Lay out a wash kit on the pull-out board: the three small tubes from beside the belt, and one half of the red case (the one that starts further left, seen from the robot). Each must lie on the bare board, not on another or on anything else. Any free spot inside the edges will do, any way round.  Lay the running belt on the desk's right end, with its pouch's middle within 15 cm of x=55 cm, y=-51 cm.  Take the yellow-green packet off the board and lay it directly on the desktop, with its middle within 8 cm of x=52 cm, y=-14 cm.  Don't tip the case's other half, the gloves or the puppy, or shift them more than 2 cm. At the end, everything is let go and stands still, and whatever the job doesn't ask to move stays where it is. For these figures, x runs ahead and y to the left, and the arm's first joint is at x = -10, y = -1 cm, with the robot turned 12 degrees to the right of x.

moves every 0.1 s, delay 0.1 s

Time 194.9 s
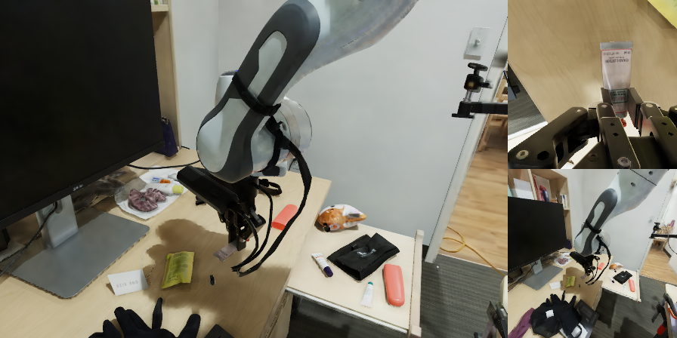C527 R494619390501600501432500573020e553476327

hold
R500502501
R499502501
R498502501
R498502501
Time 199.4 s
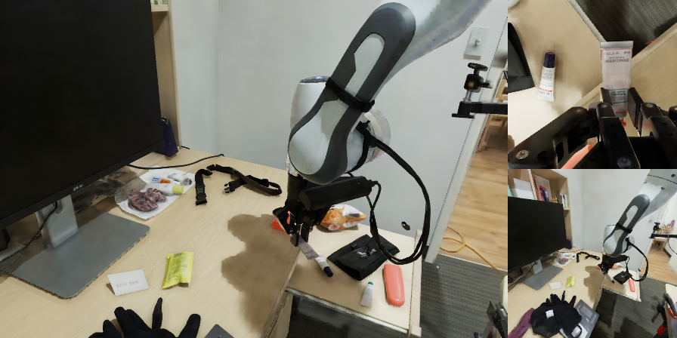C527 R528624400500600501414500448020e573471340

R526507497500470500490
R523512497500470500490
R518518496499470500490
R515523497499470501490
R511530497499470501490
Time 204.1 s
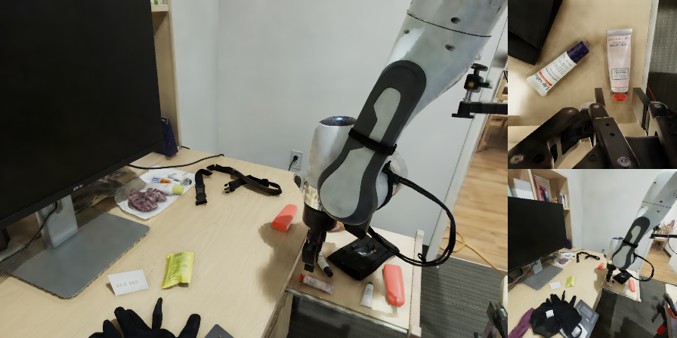C527 R535636402498600503459501409031e577479349

R507426490497500498500
R508437490
R508447489
R507465490
R506479490
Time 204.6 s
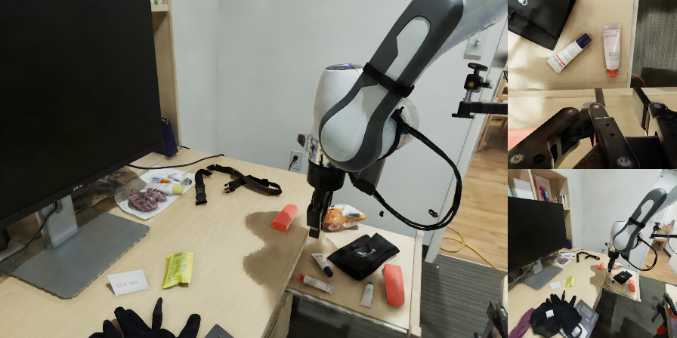C527 R536616402499600502459502409031e583466340

R505489491
R505494492
R504495494
R503494495
R503493497
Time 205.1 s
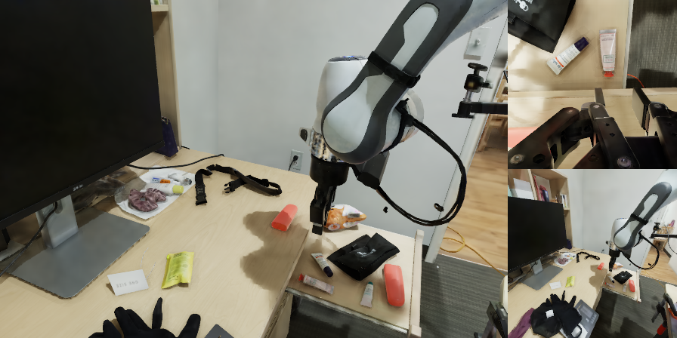C527 R537614400499600501459500409031e585463337

R502494498
R501496499
R500498499
hold
hold
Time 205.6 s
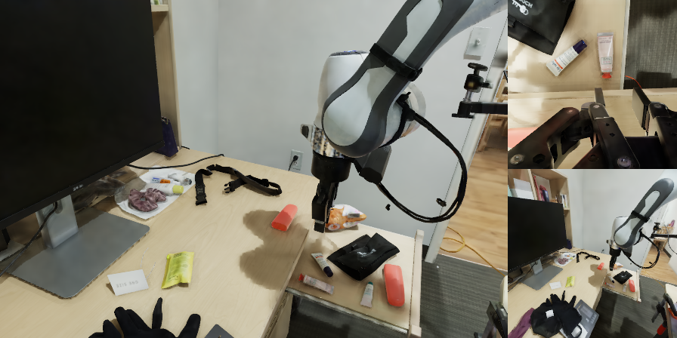C527 R537612399500600500459500409031e586462336

hold
hold
hold
hold
hold
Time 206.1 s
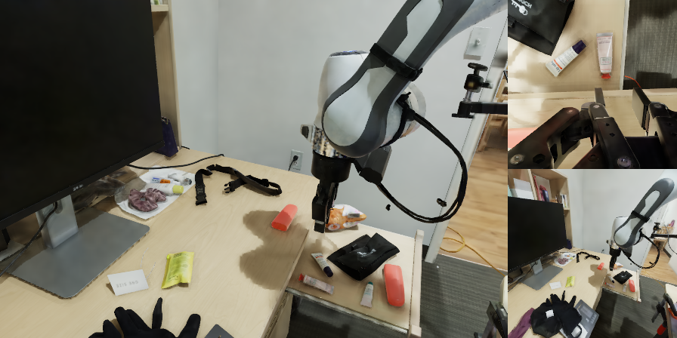C527 R537612399500600500459500409031e586462336

hold
hold
hold
hold
hold
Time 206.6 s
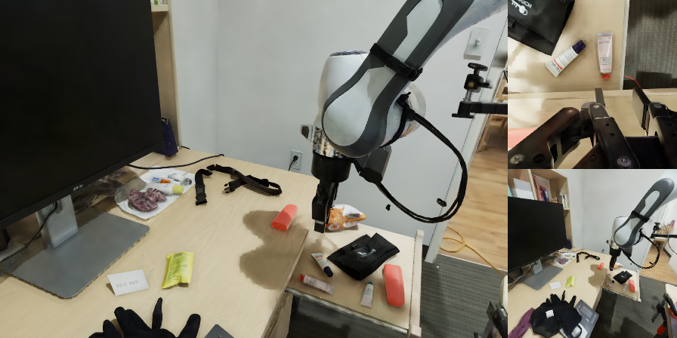C527 R537612399500600500459500409031e586462336

hold
hold
hold
hold
hold
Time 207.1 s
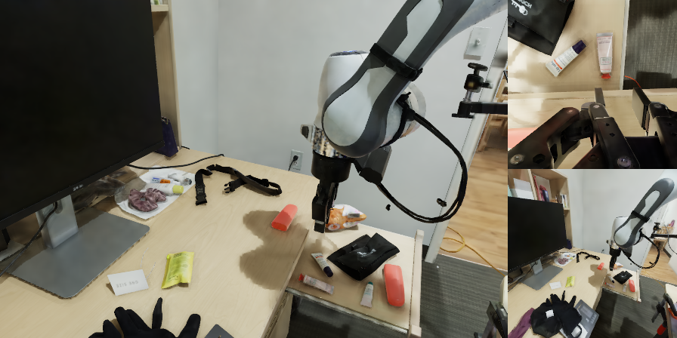C527 R537612399500600500459500409031e586462336

done
